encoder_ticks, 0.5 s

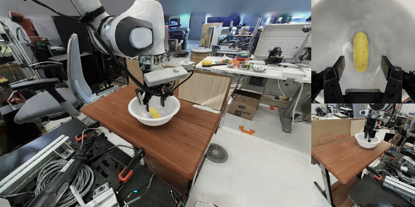R joints -3 20 -2 -133 2 154 -72, 522 -52 53, 1 0 -100, 90 -43 1, 67. Camera 191 -332 349, 65 54 -54, 62 -79 -4
2011,2279,2021,535,2068,3800,1233,67

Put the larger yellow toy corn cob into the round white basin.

2013,2141,2017,540,2052,3645,1245,88
